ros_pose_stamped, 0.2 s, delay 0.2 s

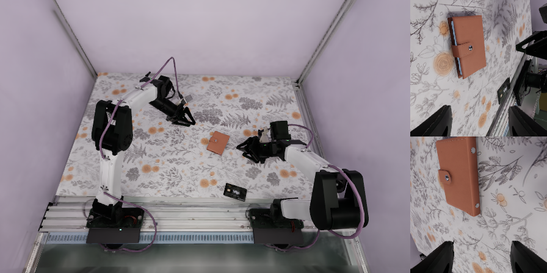R 260 -186 79, 29 63 -72, -34 -63 -69, 46. L 368 37 119, -26 -78 -57, -32 -48 81, 46. Camera -110 4 850, 49 -4 -87, 0 -100 4
right_pose: {position: {x: 0.2602, y: -0.1857, z: 0.0788}, orientation: {x: -0.901, y: 0.219, z: -0.071, w: 0.367}}
right_gripper: {position: 0.0460}
left_pose: {position: {x: 0.3679, y: 0.0372, z: 0.1186}, orientation: {x: 0.860, y: -0.210, z: -0.039, w: 0.463}}
left_gripper: {position: 0.0461}

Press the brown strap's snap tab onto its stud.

right_pose: {position: {x: 0.2591, y: -0.1844, z: 0.1166}, orientation: {x: -0.888, y: 0.194, z: -0.080, w: 0.408}}
right_gripper: {position: 0.0468}
left_pose: {position: {x: 0.3689, y: 0.0372, z: 0.1156}, orientation: {x: 0.862, y: -0.208, z: -0.045, w: 0.461}}
left_gripper: {position: 0.0465}
